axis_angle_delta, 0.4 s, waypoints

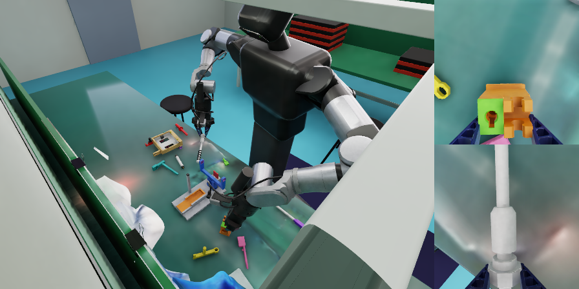R 186 -303 47, 14 22 -97, 82 -57 -1, 27. L 369 240 75, 22 -29 -93, -79 -61 0, 43. Camera 644 618 871, -39 -65 -65, -86 51 0

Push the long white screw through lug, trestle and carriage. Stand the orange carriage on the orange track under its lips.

right position: -6.7 5.4 4.3; rotation: 0.84 0.07 -0.54 19.8; gripper: 0.0
left position: 6.7 -11.6 2.7; rotation: -0.07 0.01 -1.00 18.0; gripper: 0.0
